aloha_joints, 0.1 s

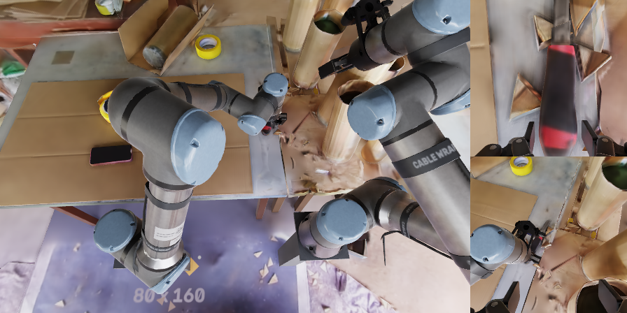R joints -64 -49 -116 -75 87 5, 351 -297 408, 47 17 -87, 34 -94 0, 87. L joints -127 -119 -104 -38 95 -32, 440 -159 22, 18 -2 -98, -8 -100 0, 56. Camera -159 -20 928, 45 -1 -89, -4 -100 -1
[-2.212, -2.076, -1.824, -0.661, 1.661, -0.557, 0.64, -1.119, -0.856, -2.024, -1.317, 1.520, 0.081, 1.00]

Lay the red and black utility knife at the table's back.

[-2.212, -2.088, -1.821, -0.659, 1.662, -0.549, 0.18, -1.119, -0.856, -2.024, -1.317, 1.520, 0.081, 1.00]
